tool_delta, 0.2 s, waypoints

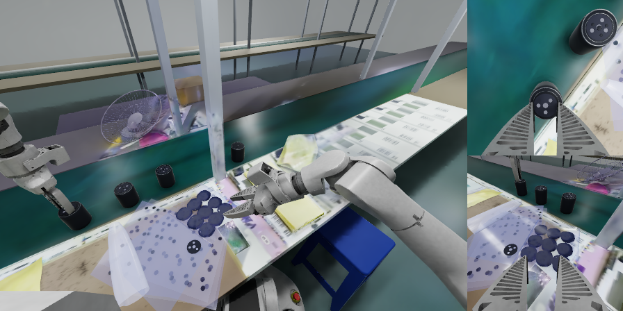R -11 513 378, -71 67 22, 30 0 95, 58. L -578 531 391, 0 100 0, 93 0 -38, 42. Base. Camera 627, -1 62 78, 100 1 0

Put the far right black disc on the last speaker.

R500500500500500500501 L501500500500500500496
